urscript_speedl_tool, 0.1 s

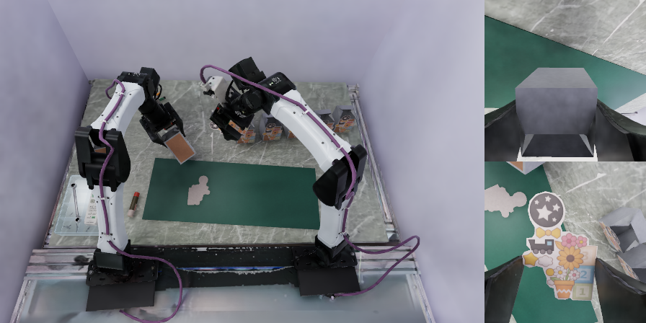R 11 711 514, -51 83 24, 39 -3 92, 73. L -179 833 545, 30 95 3, 79 -26 55, 63. Camera 952, 5 87 49, 100 -6 0

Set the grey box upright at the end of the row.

speedl(in_tool([-0.001, 0.001, 0.007, 0.02, 0.00, -0.03]), a=5) # right
rq_move(62) # right
speedl(in_tool([-0.130, 0.121, 0.084, -0.17, -0.92, -0.89]), a=5) # left
rq_move(104) # left
